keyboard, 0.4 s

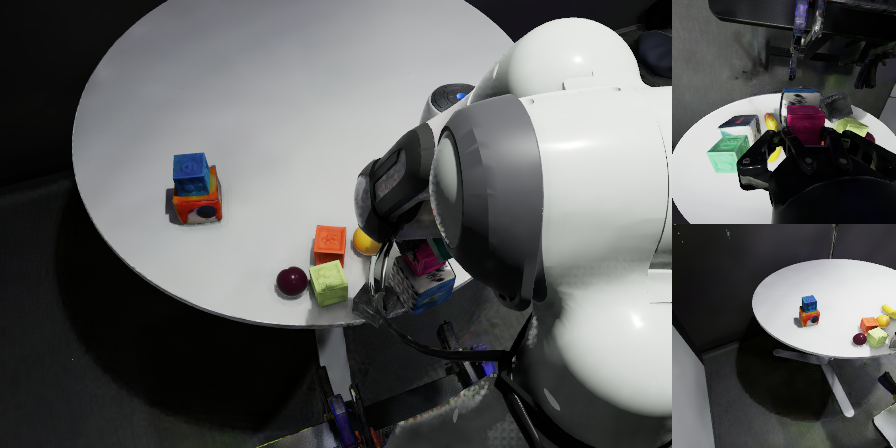R 147 905 533, 1 100 -1, -89 0 -45, 47. Camera 1025, 0 84 54, 100 0 0

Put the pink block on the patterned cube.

> a1 x40
